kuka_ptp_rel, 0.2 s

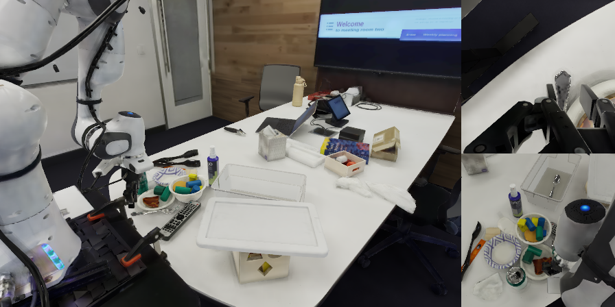R joints 20 39 15 -148 27 183 46, 297 222 60, -12 10 -99, 67 74 -1, 33. Camera 0 -570 635, 65 62 -44, 69 -73 -1

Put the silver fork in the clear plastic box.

PTP_REL {A1 -0.12, A2 1.22, A3 -0.02, A4 0.58, A5 -0.08, A6 0.64, A7 -0.24}
GRIP(32.5)
